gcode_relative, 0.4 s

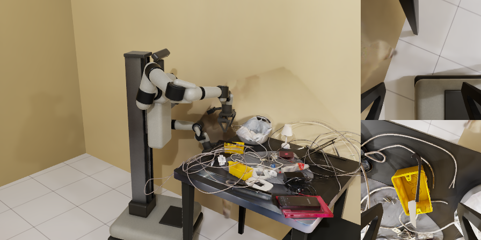R 431 -7 132, 6 1 -100, 5 100 1, 89. L 311 201 -184, 43 0 -90, 0 -100 0, 89. Base. Camera 810 -1816 844, -32 88 -34, 94 34 0

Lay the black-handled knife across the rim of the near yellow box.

T1 G91 G1 X-4.6 Y-2.0 Z13.8 A-0.1 B-0.2 C-0.2 S90.0
T2 G91 G1 X0.0 Y0.0 Z0.0 A0.0 B0.0 C0.0 S89.0
